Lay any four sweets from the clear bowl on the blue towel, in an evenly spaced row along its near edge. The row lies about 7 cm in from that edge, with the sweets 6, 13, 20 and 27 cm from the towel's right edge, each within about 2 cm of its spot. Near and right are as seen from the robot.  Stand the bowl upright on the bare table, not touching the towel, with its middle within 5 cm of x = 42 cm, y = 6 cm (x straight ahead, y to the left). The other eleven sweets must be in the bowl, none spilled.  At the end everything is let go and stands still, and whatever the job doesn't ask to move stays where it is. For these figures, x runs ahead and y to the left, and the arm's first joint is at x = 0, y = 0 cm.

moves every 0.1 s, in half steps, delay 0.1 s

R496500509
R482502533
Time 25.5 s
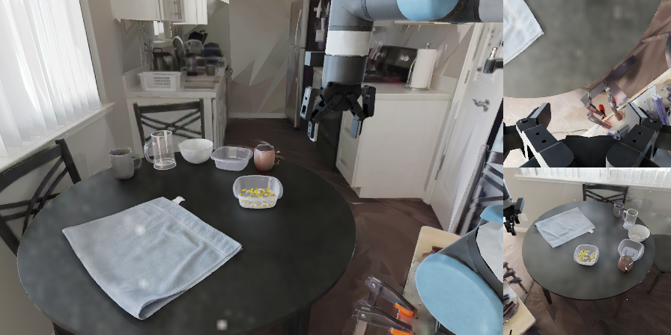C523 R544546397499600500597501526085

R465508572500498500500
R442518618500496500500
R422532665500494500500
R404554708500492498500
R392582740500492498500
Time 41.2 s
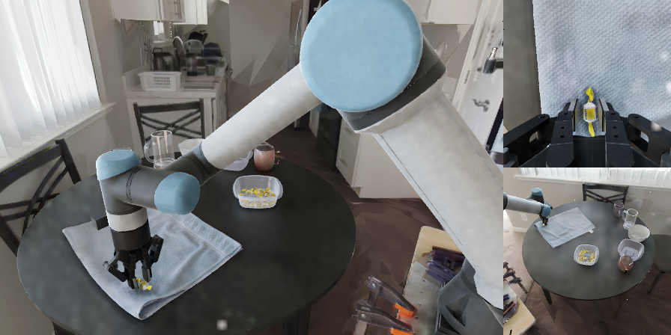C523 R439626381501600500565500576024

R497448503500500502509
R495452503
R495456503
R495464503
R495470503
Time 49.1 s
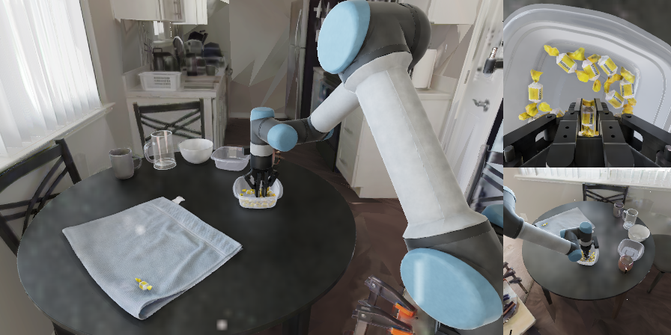C523 R511628486501600499594500534014

R497438503
R497442503
R497440503
R497440505
R497438505
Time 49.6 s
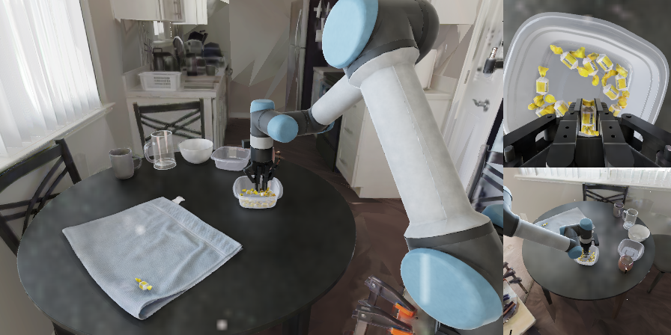C523 R511621486501600499594500534014

R497436505
R497436505
R497446503
R497458503
R497470503
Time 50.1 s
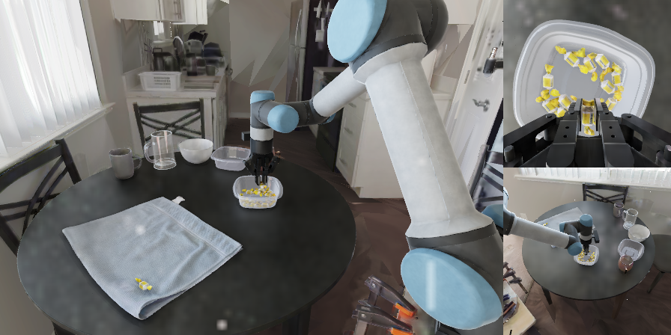C523 R511615486501600499594500534014

R497478503
R497482503
R497484503
R497488503
R500494502
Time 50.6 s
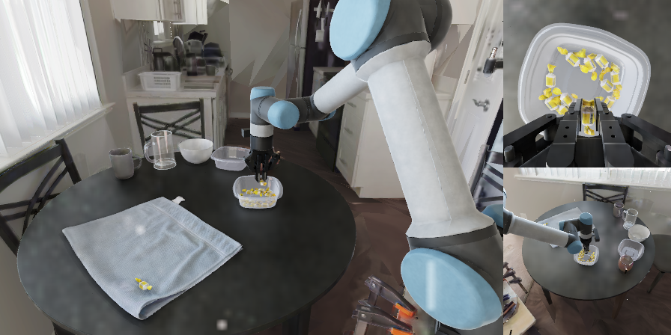C523 R511612486501600499594500534014

hold
hold
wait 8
R481504483500498500490
R429508441500488500490
R357514373500476500490
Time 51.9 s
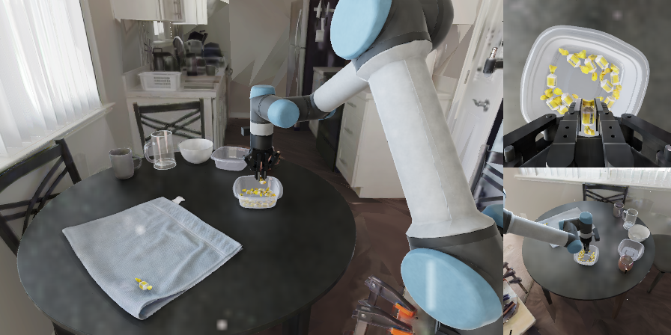C523 R509612485500600500594500535014

R285520289500460500490
R311518311500464500490
R361514354500474500490
R340516302500466500490
R315520232500456500490
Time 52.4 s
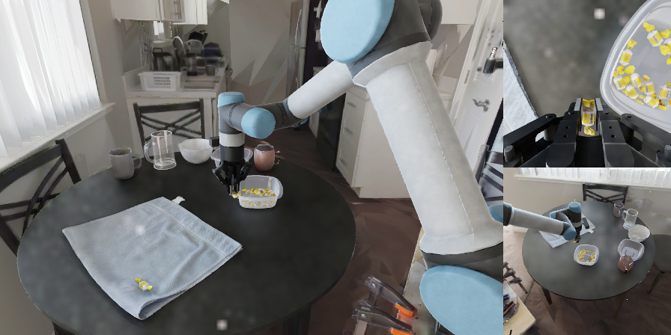C523 R484613461500600500587500549014

R341518263500462500490
R382514315500472500490
R381516276500466500490
R381520237498462500490
R402518275498468500490
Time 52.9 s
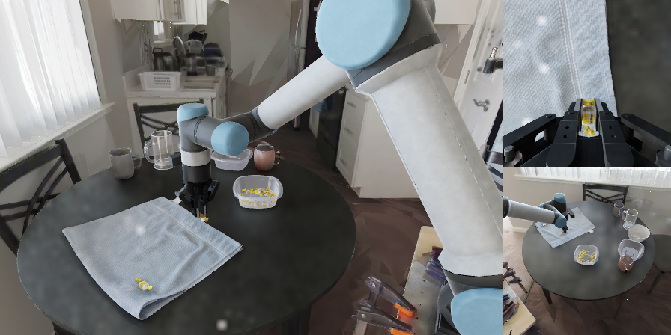C523 R462616427500600500576500565014

R412518267498466500490
R435514309500474500490
R457510363500482500490
R475508412500488500490
R486506452500494500490
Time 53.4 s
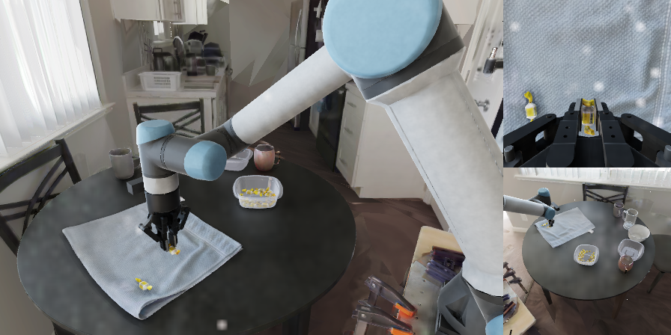C523 R451617398500600500566500575014

R493504476
R497504487
R500504492
R499502496
hold
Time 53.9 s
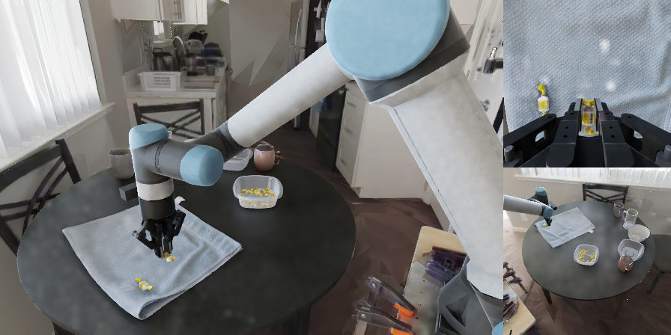C523 R450618395500600500565500576014

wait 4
R500510502
R500522502
R500534502
R500542502
R502546500
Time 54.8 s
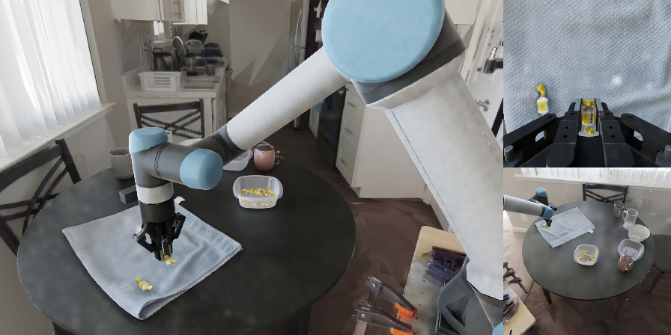C523 R450621395500600500565500576014

R502544500
R502540500
R502534500
R502528500
R502520500500500500514
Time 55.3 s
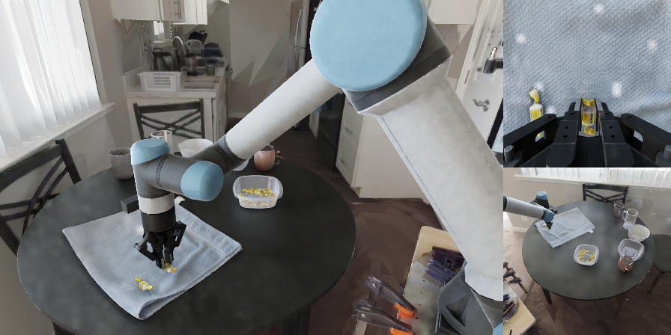C523 R450627395500600500565500576014

R502512500500500500511
R502508500500500500511
R502504500500500500511
R502502500500500500511
hold
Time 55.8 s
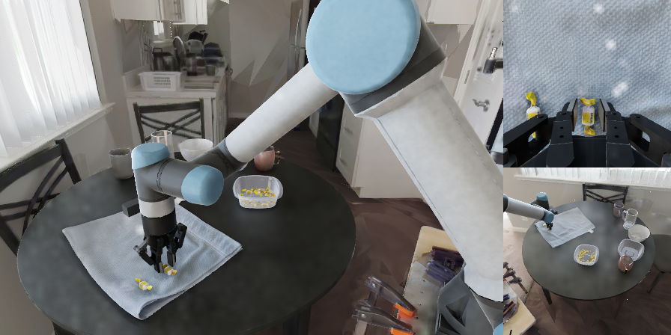C523 R450628395500600500565500576025

R500490502
R500480502
R500468502500500500508
R498456502500500500508
R498446502500500500508
R496450501500500500508
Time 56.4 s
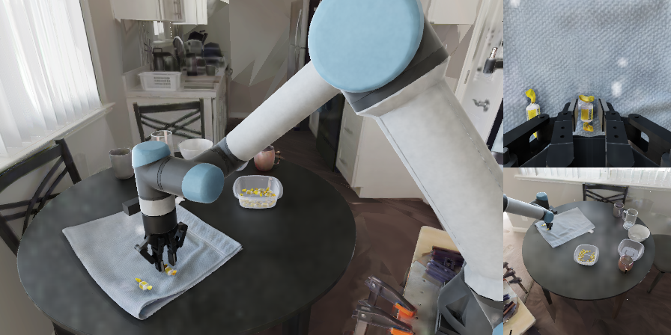C523 R451626395501600500565500576028

R495452503
R495456503
R495464503
R495472503
R493478503
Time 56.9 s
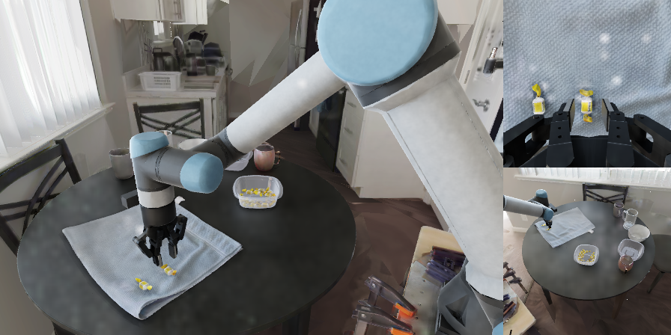C523 R451622395501600499565500576032

R493482503
R493484503
R496488501
R498494500
hold
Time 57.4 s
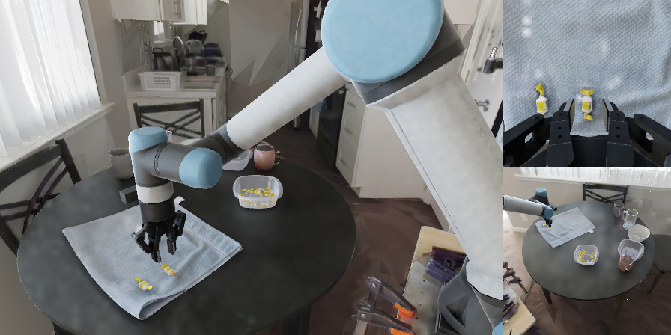C523 R450619395500600500565500576032

hold
R500504498
R500504498
R500504498
R500504498
R500504500
R502504500
R502504500
R502504500
R504504511
R511502541500496500500
R521498589500492500500
R537494646500486500500
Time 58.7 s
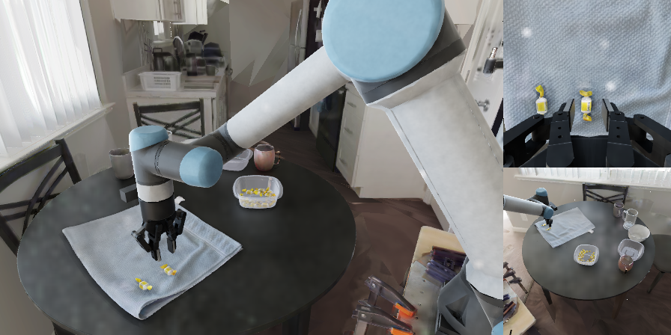C523 R450619398500600500565500576032

R557490702500480500500
R583486751500476500500
R570488707500480500500
R594486728500478500500
R616486746500476500500
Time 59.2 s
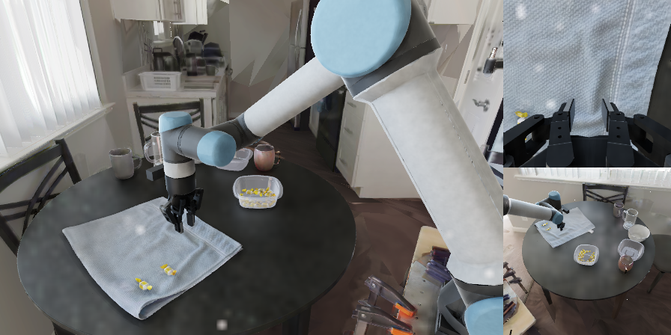C523 R460617428500600500556500583032

R598488699500480500500
R625486719500478500500
R647486728500476500500
R621488681500482500500
R641486690500480500500
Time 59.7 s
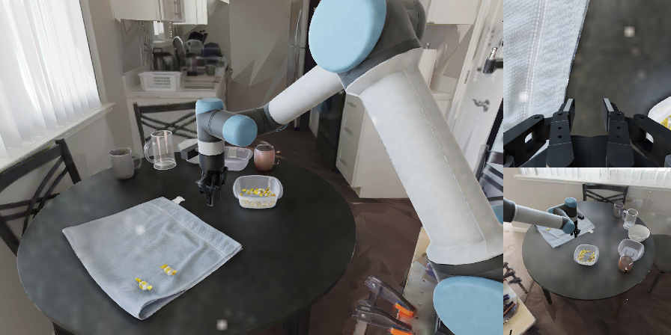C523 R478615461500600500546500589032

R651486684500480500500
R657486677500480500500
R649488657500480500500
R620490622500486500500
R582494580500490500500
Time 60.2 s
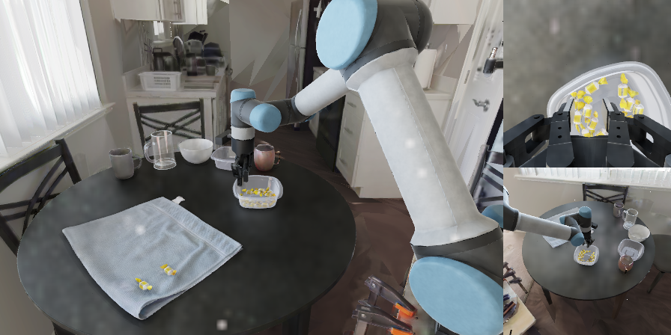C523 R499613487500600500537500593032

R549496546
R525498524
R511500513
R506500508
R503500505
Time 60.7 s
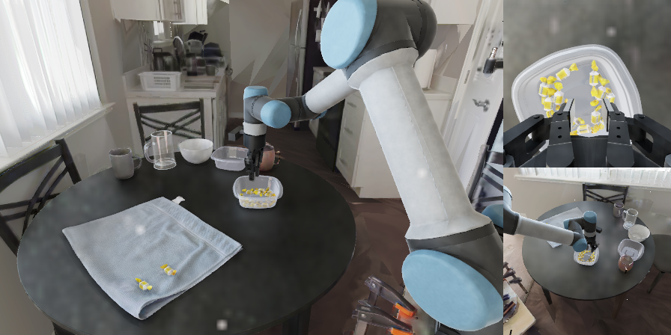C523 R505613492500600501535500594032

hold
hold
hold
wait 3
R495510503508500500492
R490522506516500502492
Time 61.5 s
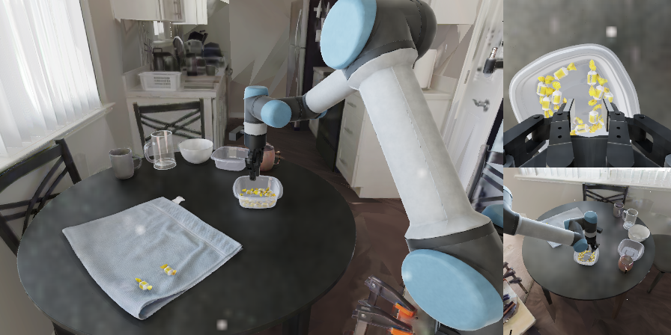C523 R505613493500600501535500594032

R486532509524500501492
R486532509524500501490
R486536509526500502500
R486538509528500502500
R483542511530498503500
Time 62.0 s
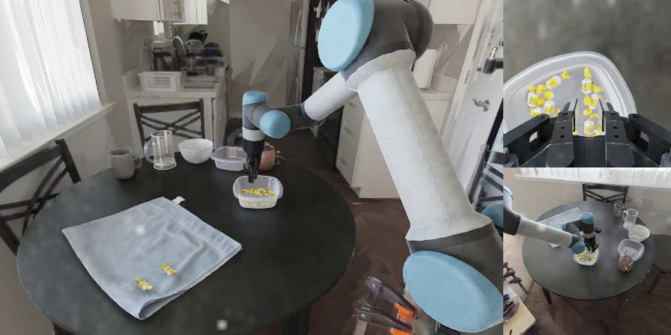C523 R503617495499599513535489593023

R486538509526498502500
R490540506520500502500
R494540501512500501500
R498542500506500499500
R498542498
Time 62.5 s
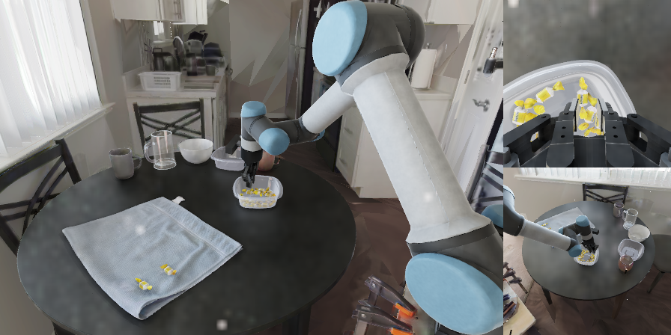C523 R501623496497597523535479591022

R501538496
R501534496
R501528496
R501524496
R501518496
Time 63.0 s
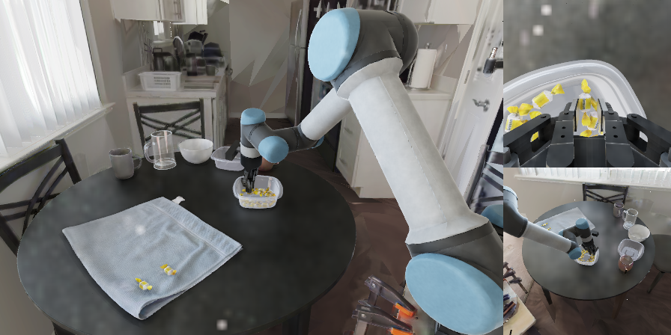C523 R501628496498597524535478591022

R501514496
R496510489496500499500
R494506482490500500500
R493504476478500497500
R491500475468500497500
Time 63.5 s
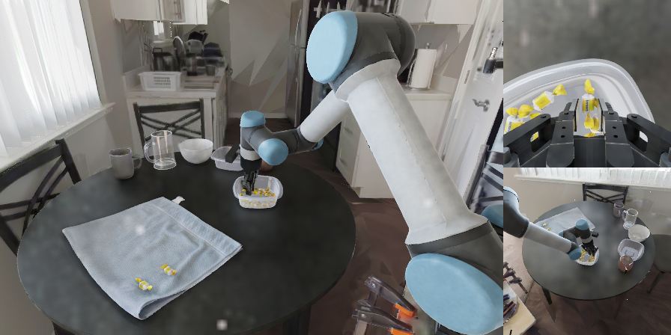C523 R501630495498598521534481592022

R491500477462500495500
R491502484460500497500
R494502488470500497500
R497502493480500499500
R498502498488500499500
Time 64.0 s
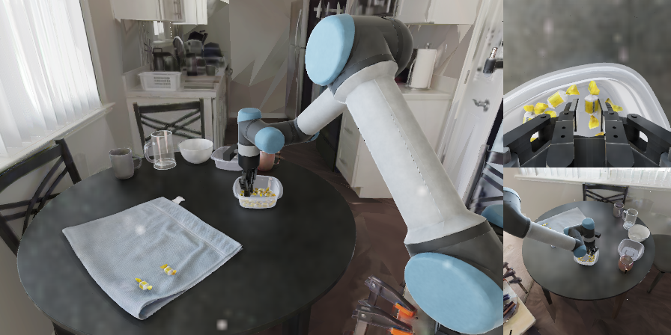C523 R500630492500600504534497594022

R500500500494500499500
R500500500496500499478
R500498502498500500478
R500488502500500500478
R500478502
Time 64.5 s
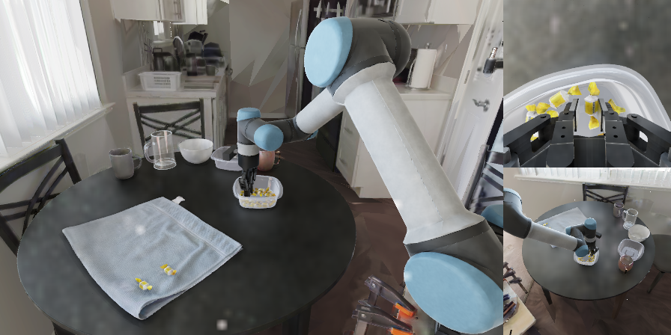C523 R500631492500600501534499594015

R500466500500500500485
R500456502500500500487
R500446502502500500487
R499442504502500500487
R499440504
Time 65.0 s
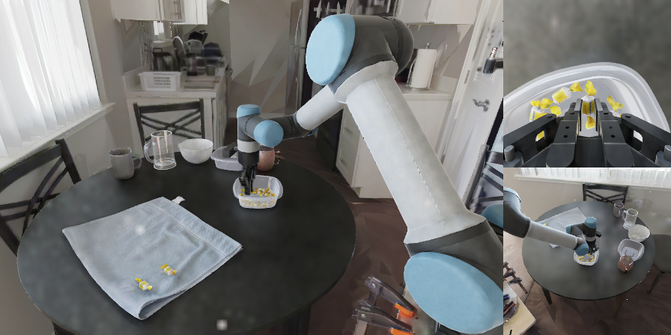C523 R500627491501600500534500594013

R499442504
R499442504
R499440504
R500438502
R500438502
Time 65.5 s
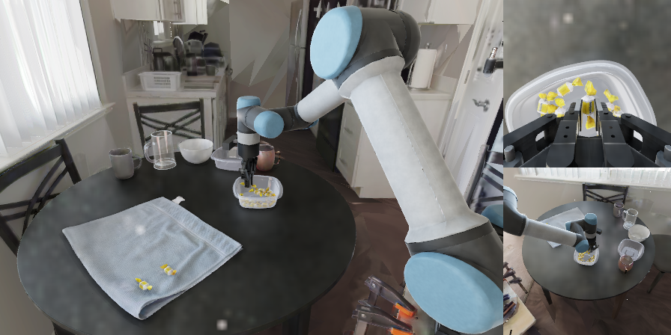C523 R500620491501600500534500594013

R500438502
R499448504
R499460504
R499472504
R499480504
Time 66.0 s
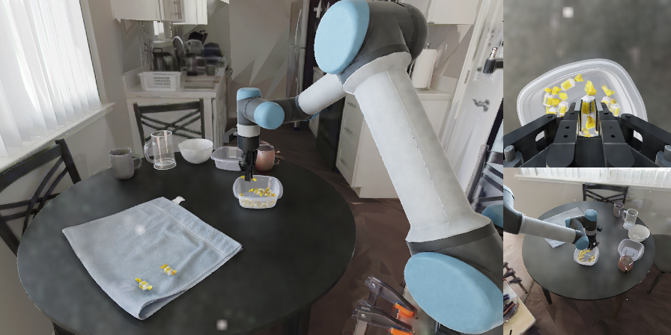C523 R500614491501600500534500594013

R500484502
R500486502
R500490502
R500494500
hold
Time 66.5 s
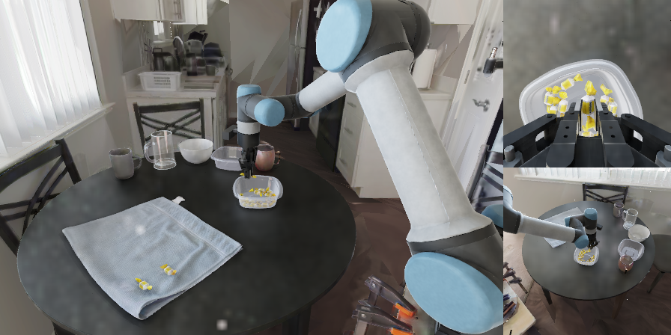C523 R500612492500600501534499594013

hold
R500504498
R500506498
R500506498
R500506498
R500504500
R500504500
R500504500
R492504490500502500490
R468508460500506500490
R437510416500512502490
R402514361498518502490
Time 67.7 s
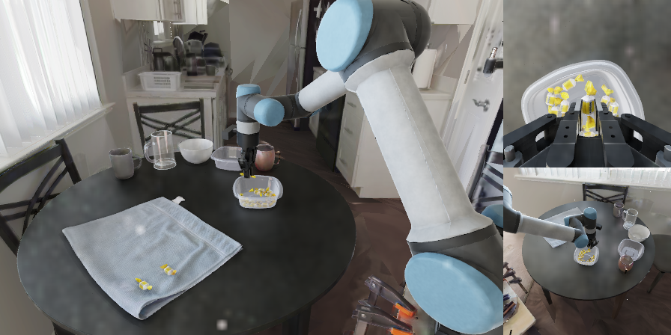C523 R498612489500600501535499594013

R374514307500524502490
R356514258500530502490
R386508300500524500490
R389508274500526500490
R398510255500528500490
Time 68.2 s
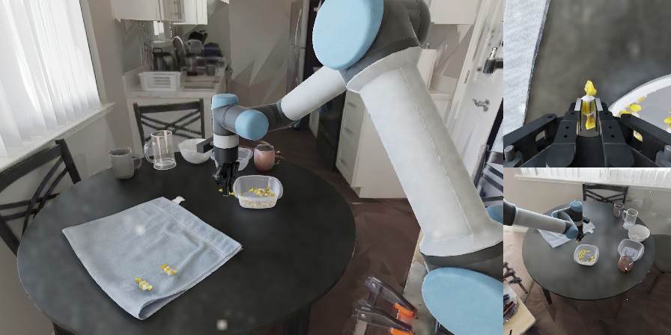C523 R480615460500600500547500588013

R422506302500522500490
R426508282500526500490
R438508277500526502490
R447508273500526502490
R460506290500524502490
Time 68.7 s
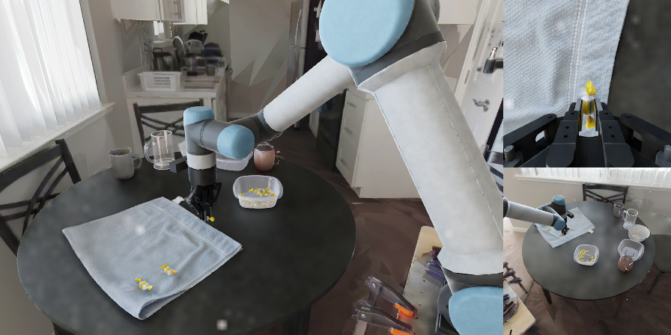C523 R468618427501600500558500581013

R472502334500518502490
R484498388502512500490
R490496434502508500490
R495494466
R495494485
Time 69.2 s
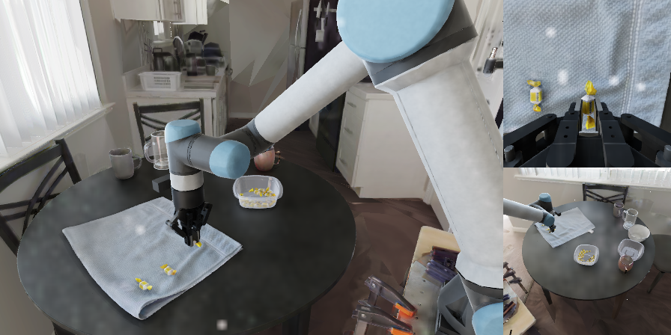C523 R465619407501600500565500576013

R497494493
R498494498
R498494500
R498494500
hold
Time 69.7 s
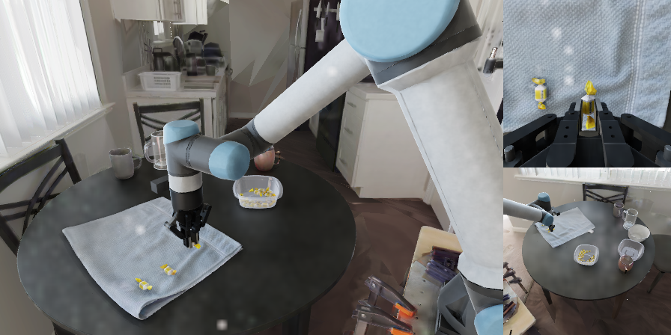C523 R464618406500600500565499576013

hold
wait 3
R502514502
R502526502
R500538500
R502548500
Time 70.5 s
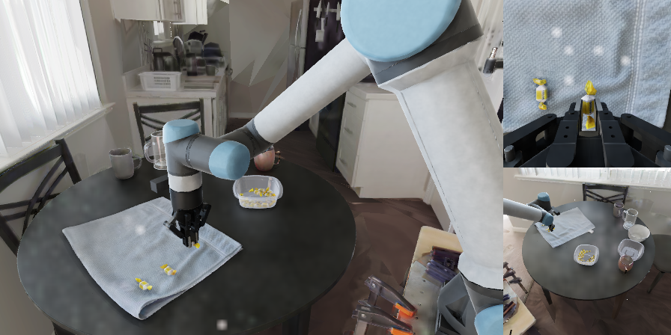C523 R464619406500600501565500576013

R502554500
R502544498
R502542498
R504540499
R504538499
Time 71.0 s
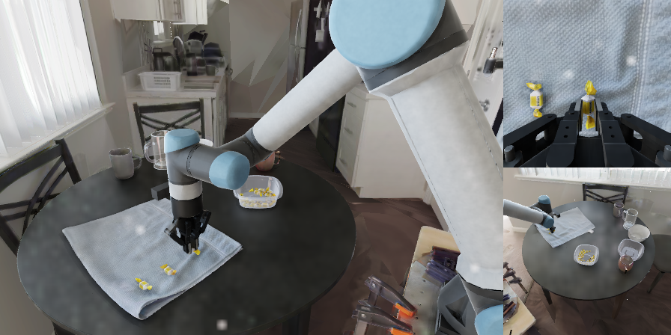C523 R464624406500600501565500576013

R504534499
R504528499498500500514
R504520499498500500511
R504516499498500500511
R504514499498500500511
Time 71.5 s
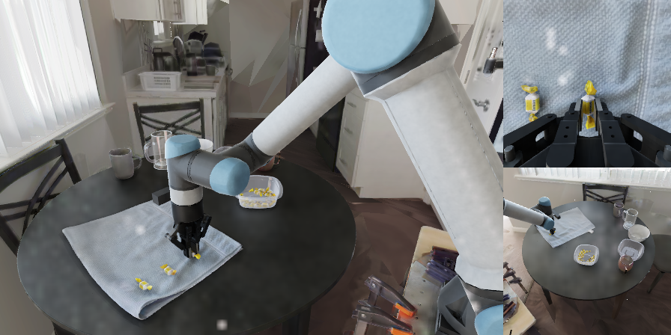C523 R464627406500600501565500576013

R502512498498500500511
R502510498
R502498498
R502484500
R500470500500500498510
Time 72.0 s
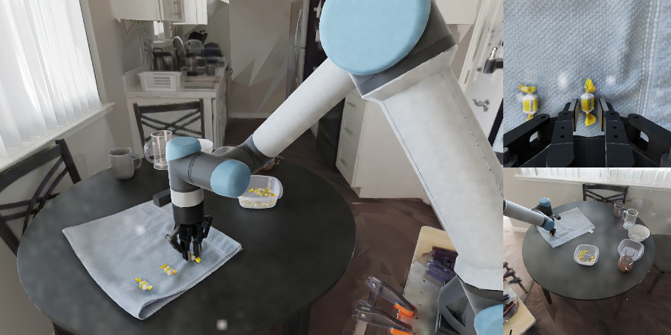C523 R464628406500600500565500576024

R500458500500500500510
R498448502500500500510
R498450502502500500510
R495450503502500500540
R495450503502500500540
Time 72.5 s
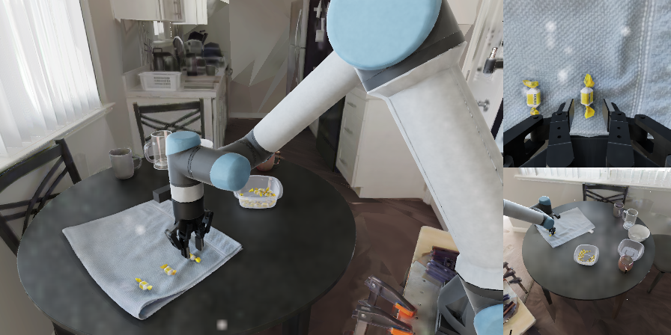C523 R465624405501600499565500576034

R495458503502500502540
R495466503502500502540
R495474503502500502534
R495480503502500502519
R495482503
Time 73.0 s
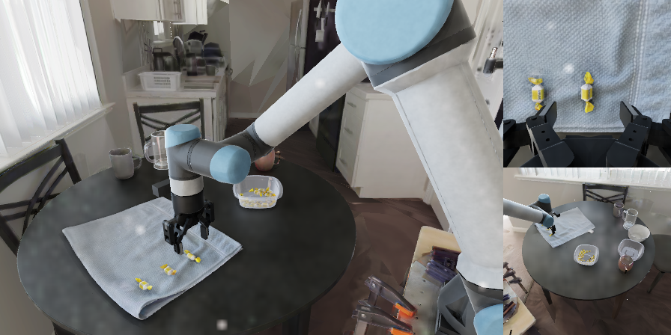C523 R465621405501600499565500576074

R495484503
R496486501
R496488501
R498492502
hold
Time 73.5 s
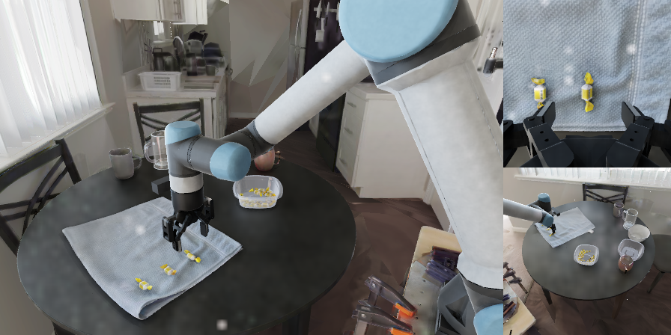C523 R465619406500600500565500576075

hold
hold
R500504498
R500504498
R500504498
R500504500
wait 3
R501504504
R504502517500496498500
R510500537500490500500
R517498561500484500500
R527496588500476500500
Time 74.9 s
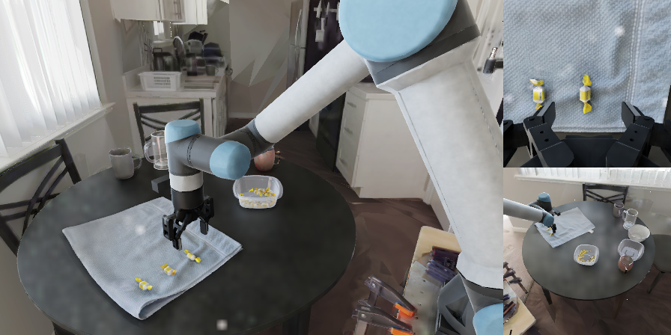C523 R465618408500600500563500577075

R536494613500470500500
R546492633500464500500
R558492653500460500500
R569490665500456498500
R581490676500452498500
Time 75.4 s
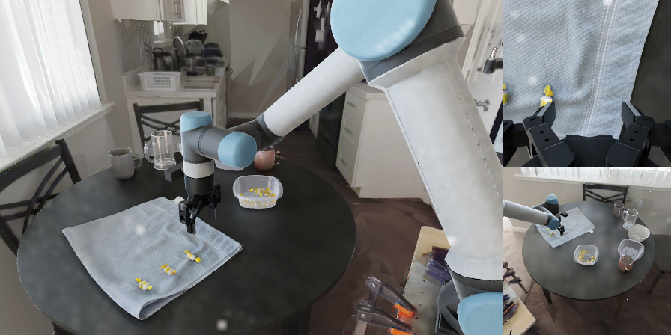C523 R471617427500600500549500587075

R594488683498450498500
R603488686498448500500
R614488686498448500500
R621488681498448500500
R625490674500448500500
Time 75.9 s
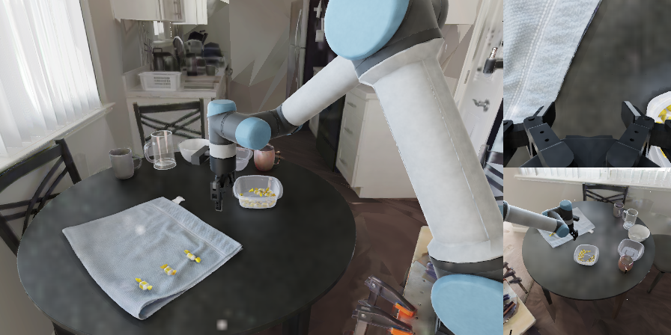C523 R485615455500600500524500597075

R625490662500450500500
R624490649500454500500
R619490634500458500500
R611492617498462500500
R599492598498468500500
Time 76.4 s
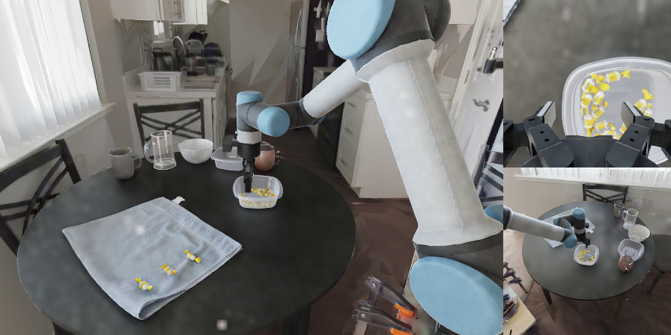C523 R503614478500600501500499600075

R581494578498474500500
R561496555500480500500
R540498534500488500500
R524500520500492500500
R512500509
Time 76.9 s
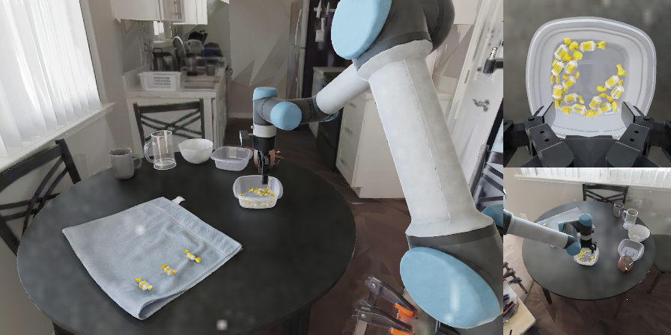C523 R513613487500600500488500599075

R507500506
R503500503
R503500503
hold
hold
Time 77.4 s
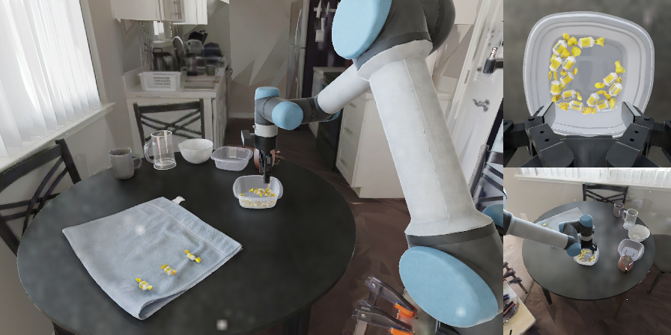C523 R514613488500600500487500599075

hold
hold
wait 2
R494512499500500500491
R488522497500500500491
R482532498500502500491
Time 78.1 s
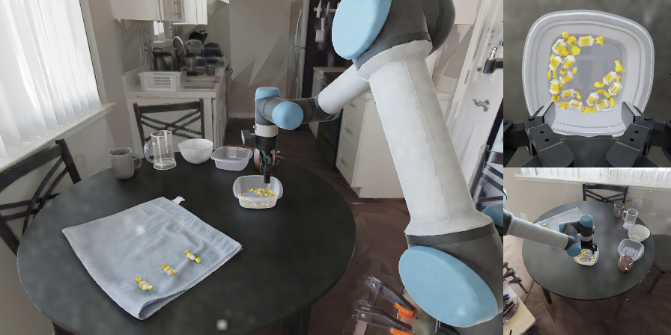C523 R514614488500600500487500599075

R478536497
R476540499500500500495
R474542498
R474542498
R478532499
